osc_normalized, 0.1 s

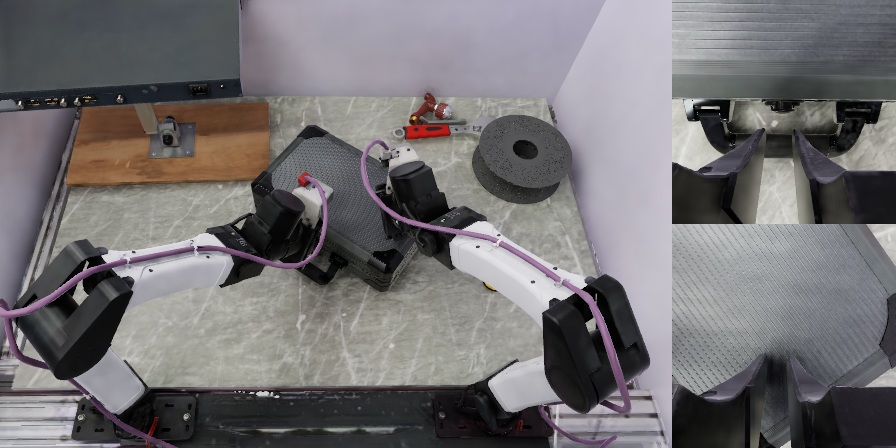R 334 -138 118, 70 22 -68, 30 -95 1, 15. L 302 23 76, 60 -44 -67, -58 -81 1, 22. Camera -180 -10 958, 51 -3 -86, -1 -100 2

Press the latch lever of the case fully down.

[0.000, 0.000, 0.000, 0.000, 0.000, 0.000, 0.66, 0.000, 0.000, 0.000, 0.000, 0.000, 0.000, 0.51]
